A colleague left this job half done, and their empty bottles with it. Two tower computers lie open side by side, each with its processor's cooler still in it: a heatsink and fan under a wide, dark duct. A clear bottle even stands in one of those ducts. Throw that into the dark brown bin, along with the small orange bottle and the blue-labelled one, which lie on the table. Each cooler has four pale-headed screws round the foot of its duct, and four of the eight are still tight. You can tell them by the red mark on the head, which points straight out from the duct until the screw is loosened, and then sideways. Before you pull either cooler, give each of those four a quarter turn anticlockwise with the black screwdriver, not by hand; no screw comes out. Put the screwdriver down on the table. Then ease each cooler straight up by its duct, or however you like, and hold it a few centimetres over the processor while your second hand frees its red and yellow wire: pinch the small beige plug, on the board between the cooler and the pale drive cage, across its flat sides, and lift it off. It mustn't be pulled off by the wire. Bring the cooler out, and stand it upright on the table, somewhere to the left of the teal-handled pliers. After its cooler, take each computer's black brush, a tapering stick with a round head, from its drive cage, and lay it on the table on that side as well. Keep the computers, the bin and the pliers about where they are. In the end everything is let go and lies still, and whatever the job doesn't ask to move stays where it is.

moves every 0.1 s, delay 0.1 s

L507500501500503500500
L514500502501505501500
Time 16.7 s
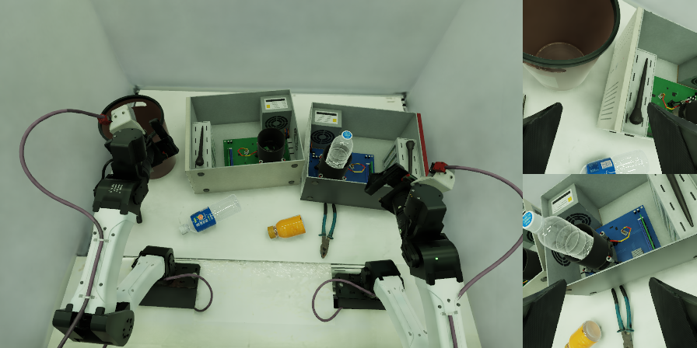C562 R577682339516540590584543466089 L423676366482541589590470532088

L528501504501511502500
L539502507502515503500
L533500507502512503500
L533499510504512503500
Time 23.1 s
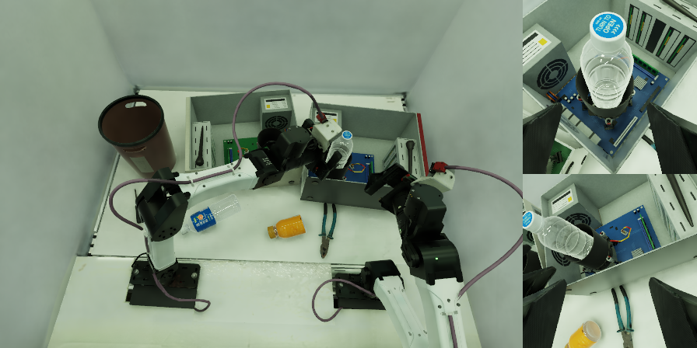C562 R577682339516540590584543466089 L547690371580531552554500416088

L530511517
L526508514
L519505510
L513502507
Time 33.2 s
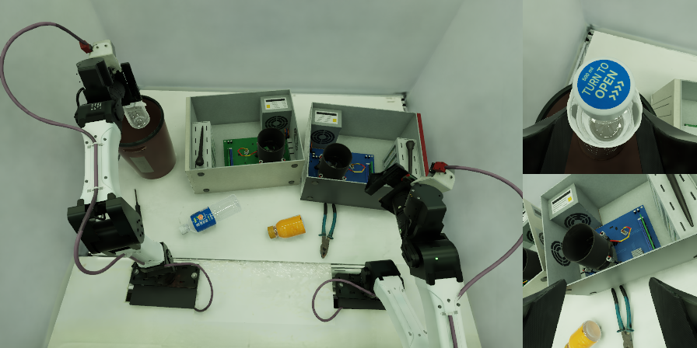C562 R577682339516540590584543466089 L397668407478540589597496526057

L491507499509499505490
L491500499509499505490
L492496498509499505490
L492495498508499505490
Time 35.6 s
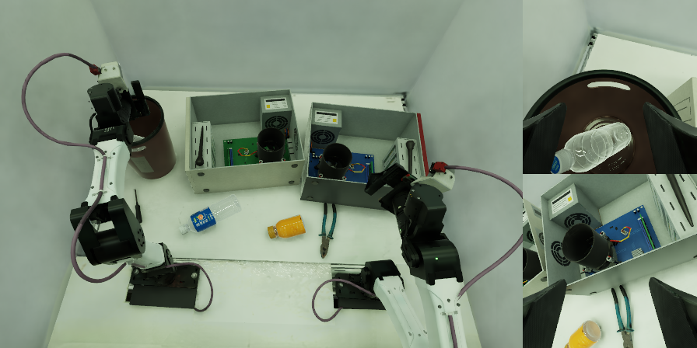C562 R577682339516540590584543466089 L395679407476531592597498526080

L500503500
L500503500
L500503500
L500503500
L500503500
L501503501
L500503500
L500503500
L501498498
L502493496
L503480491
L504466486
L511454478500502502500
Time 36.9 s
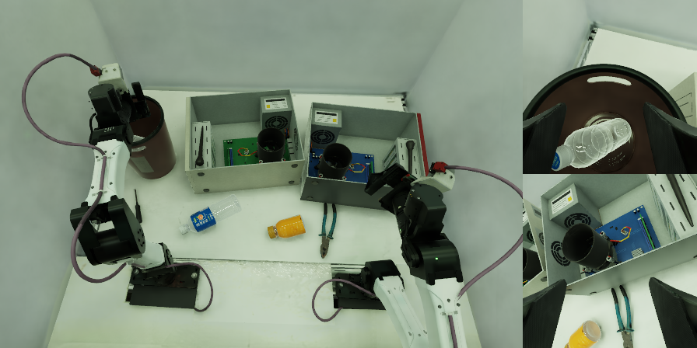C562 R577682339516540590584543466089 L395680405476535591597498526080

L517445472500504504500
L526457464497508506500
L533472461493511507500
L532488467491512507500
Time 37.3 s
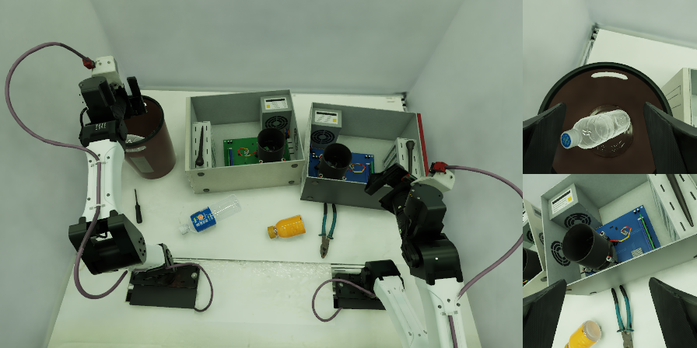C562 R577682339516540590584543466089 L398669399477536591597501524080

L534500469489513507500
L534504469489514508500
L533503470490514508500
L534503466490514508500
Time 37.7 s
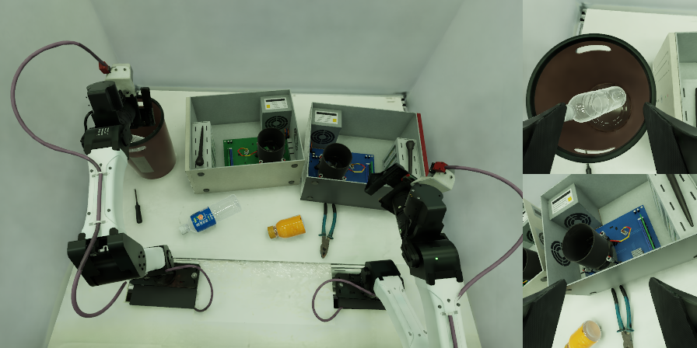C562 R577682339516540590584543466089 L407671391485545588599508512080

L534509465489515508500
L531512467489513508500
L530517466488514508500
L529520464487514509500
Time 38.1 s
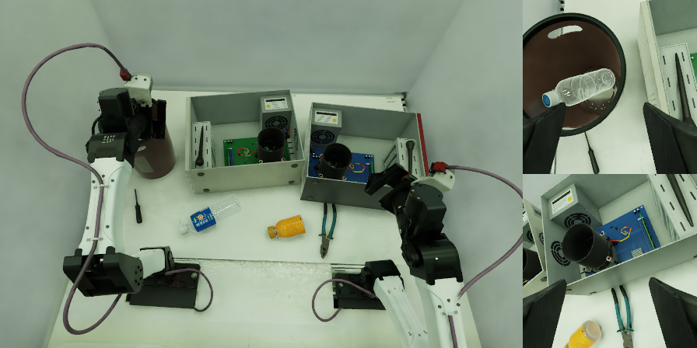C562 R577682339516540590584543466089 L418673383495552585599515497080

L524519467488512508500
L524521466488513509500
L523522465487513509500
L520521468488512508500
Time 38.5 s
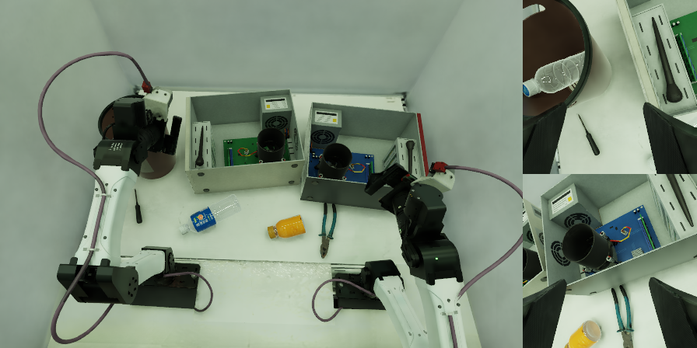C562 R577682339516540590584543466089 L427678374503561579596520481080

L521522467488513509500
L520524466488513509500
L518522469489512508500
L518523468488512508500
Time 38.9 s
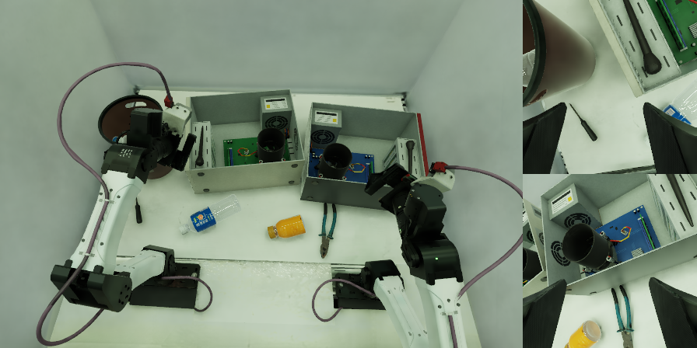C562 R577682339516540590584543466089 L435685366509570570591522466080

L517524468488513509500
L515522471489512508500
L515524469489513508500
L514524468488513509500
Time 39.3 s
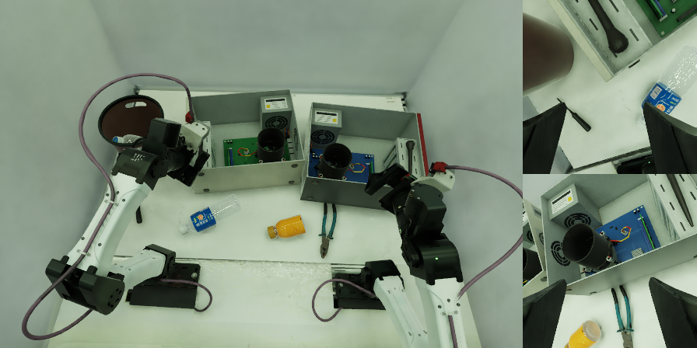C562 R577682339516540590584543466089 L442693359514579560584523451080

L513521471490512508500
L515524470489513508500
L514527471488513509500
L511525474489511508500
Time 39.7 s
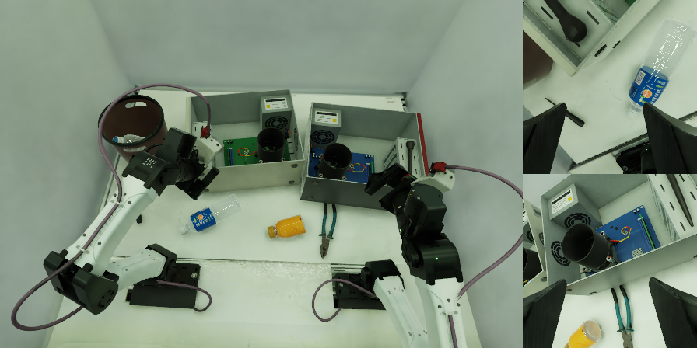C562 R577682339516540590584543466089 L448700352517585550576522438080

L513528474488512509500
L512530475488512509500
L512529476488511509500
L510527478489511508500
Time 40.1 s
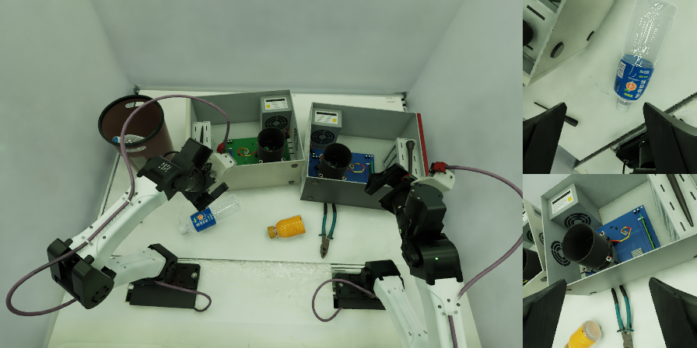C562 R577682339516540590584543466089 L453708345517591539565519427080

L508523483491508506500
L506521485492507505500
L507518487493507504500
L507514490495506503500
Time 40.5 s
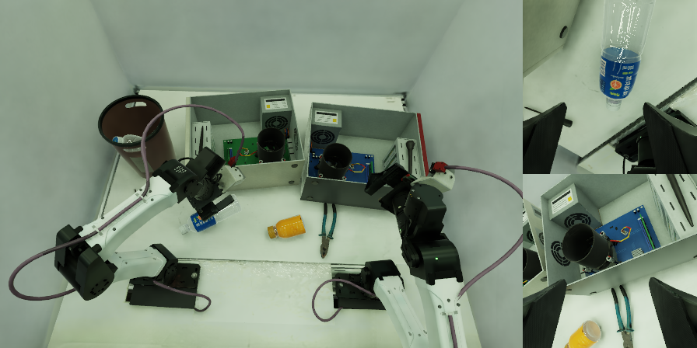C562 R577682339516540590584543466089 L455715340514595529558517420080

L506510492496505502500
L506509493497504501500
L505509493497504501500
L505510493496504501500
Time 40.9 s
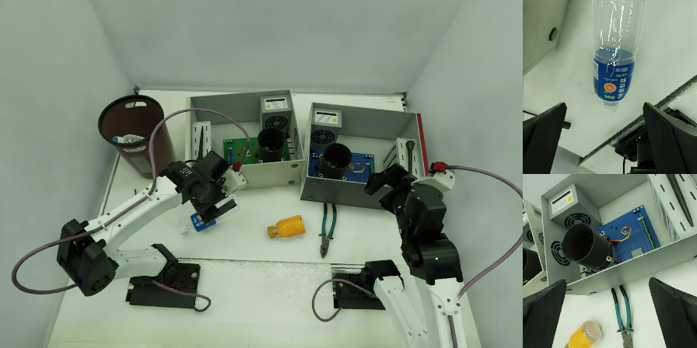C562 R577682339516540590584543466089 L457718339513595527555516418080

L505511492496504502500
L505510493496504502500
L504508493497504501500
L503504494498503501500
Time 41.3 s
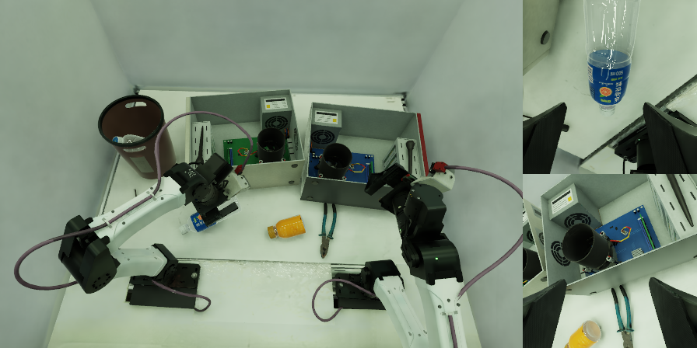C562 R577682339516540590584543466089 L457721338512596525553515417080

L502503495498503500500
L502502495498503500500
L502502495498502501500
L501501495498502501500
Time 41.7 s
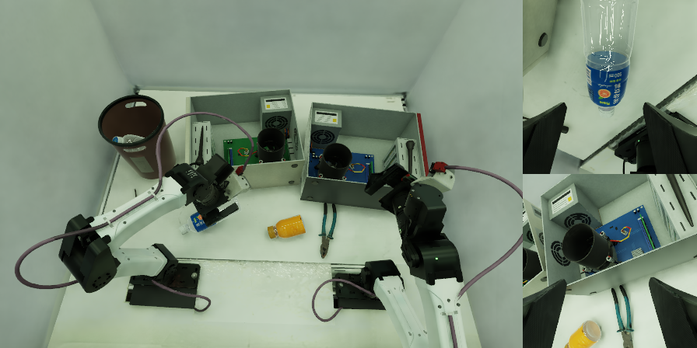C562 R577682339516540590584543466089 L458721338513596524553514416080

L501501495
L500501496
L499501497
L498501497
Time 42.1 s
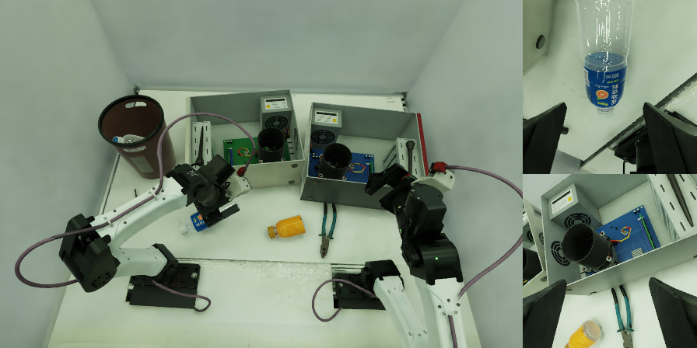C562 R577682339516540590584543466089 L459721338513596524551514415080

L498500498
L498500498
hold
hold
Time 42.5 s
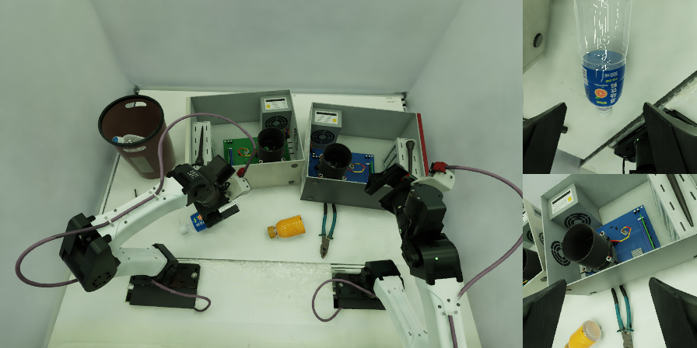C562 R577682339516540590584543466089 L458722337512597523551513415080

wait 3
L500505501
L500510502
L500522504500502500500
L501532507
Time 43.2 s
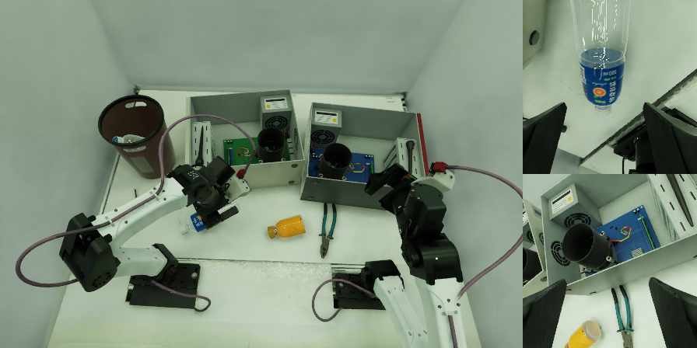C562 R577682339516540590584543466089 L457723336511597521551513415080

L502540511502502498500
L504542514503502497500
L505537517504501496500
L507533519505500495500
